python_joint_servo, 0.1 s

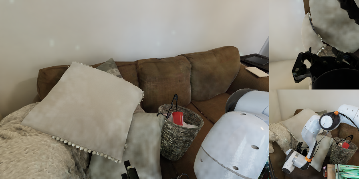R joints 69 76 20 -80 -107 77 68, 321 578 422, 99 -12 -3, -1 11 -99, 88. Camera 71 717 1019, 69 -44 -57, -51 -86 6
arm.servo_j([1.199, 1.328, 0.352, -1.398, -1.867, 1.342, 1.180])
arm.gripper.move(0.088)

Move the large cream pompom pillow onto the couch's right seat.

arm.servo_j([1.242, 1.399, 0.324, -1.302, -1.891, 1.315, 1.165])
